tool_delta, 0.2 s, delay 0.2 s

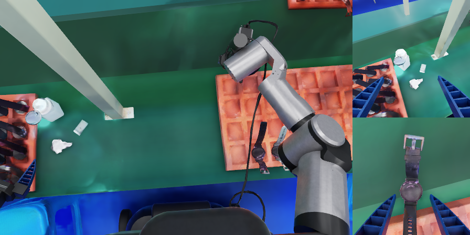R 204 1007 375, 6 94 33, 98 0 -17, 63. L -426 801 37, 24 56 79, 95 2 -30, 102. Camera 1040, 0 98 18, 100 0 0

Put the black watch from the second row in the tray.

R505498515500500501501 L500500500500500500501
